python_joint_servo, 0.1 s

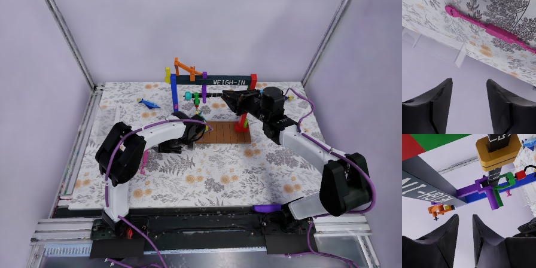R joints 19 80 54 14 -15 104, 396 -84 292, 81 56 -20, -32 12 -94, 19. L joints -42 110 79 -65 -39 39, 310 192 110, 37 51 -78, -91 1 -43, 44. Camera -199 42 899, 57 -4 -82, -3 -100 2
right.servo_j([0.338, 1.404, 0.942, 0.248, -0.263, 1.807])
right.gripper.move(0.019)
left.servo_j([-0.739, 1.918, 1.378, -1.131, -0.674, 0.686])
left.gripper.move(0.044)

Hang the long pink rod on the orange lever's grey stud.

right.gripper.move(0.018)
left.servo_j([-0.650, 1.914, 1.367, -1.174, -0.523, 0.519])
left.gripper.move(0.043)
